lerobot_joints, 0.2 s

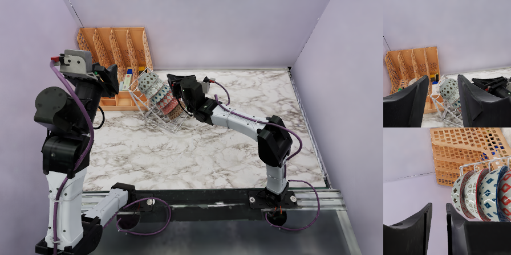R joints 50 112 92 9 31 97, 440 116 285, 94 30 -18, -18 -3 -98, 22. L joints -12 52 92 -29 -3 1, 253 264 537, 97 -15 18, -15 -99 -1, 44. Camera -172 45 941, 50 -1 -87, -2 -100 0
{"right_j1.pos": 49.7, "right_j2.pos": 111.9, "right_j3.pos": 92.1, "right_j4.pos": 9.0, "right_j5.pos": 31.5, "right_j6.pos": 96.6, "right_grip.pos": 24, "left_j1.pos": -11.6, "left_j2.pos": 52.1, "left_j3.pos": 92.4, "left_j4.pos": -28.9, "left_j5.pos": -2.7, "left_j6.pos": 1.0, "left_grip.pos": 48}

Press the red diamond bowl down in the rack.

{"right_j1.pos": 49.7, "right_j2.pos": 111.4, "right_j3.pos": 92.0, "right_j4.pos": 9.4, "right_j5.pos": 32.0, "right_j6.pos": 96.7, "right_grip.pos": 26, "left_j1.pos": -11.6, "left_j2.pos": 52.1, "left_j3.pos": 92.4, "left_j4.pos": -28.9, "left_j5.pos": -2.7, "left_j6.pos": 1.0, "left_grip.pos": 48}
